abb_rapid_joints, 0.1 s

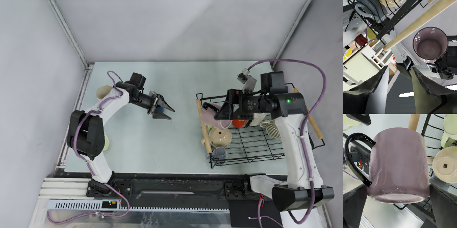R joints 6 69 85 -73 -39 6, 212 -173 300, 37 67 -65, 34 -75 -57, 85. L joints -19 102 78 -48 65 -64, 271 35 213, -17 -90 -40, 63 -41 67, 31. Camera -174 -3 966, 51 4 -86, 2 -100 -3
T_ROB_R: MoveAbsJ [6.3,68.6,85.2,-73.3,-38.6,5.9], vmax, fine, tool0;
T_ROB_R: g_MoveTo 84.6;
T_ROB_L: MoveAbsJ [-19.4,102.4,77.7,-47.9,64.6,-63.5], vmax, fine, tool0;
T_ROB_L: g_MoveTo 31.3;

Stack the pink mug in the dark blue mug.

T_ROB_R: MoveAbsJ [9.7,66.0,81.1,-59.8,-46.2,18.1], vmax, fine, tool0;
T_ROB_R: g_MoveTo 65.9;
T_ROB_L: MoveAbsJ [-20.9,97.4,73.8,-40.2,72.3,-72.5], vmax, fine, tool0;
T_ROB_L: g_MoveTo 32.2;
